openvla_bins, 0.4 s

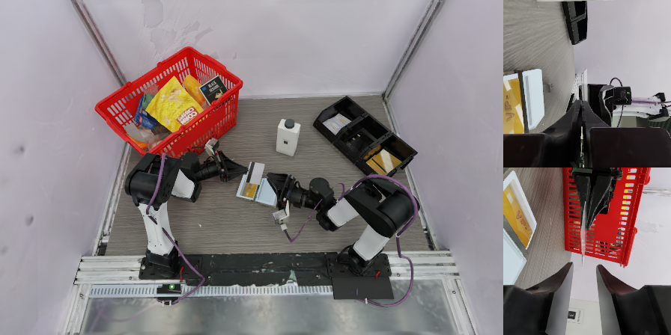R 63 40 941, -92 -23 31, -15 -53 -83, 28. L -28 4 977, 93 -30 21, 4 -50 -87, 0. Camera 952, -3 -50 -86

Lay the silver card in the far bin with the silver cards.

113 125 134 128 128 128 81 128 128 128 128 128 128 0
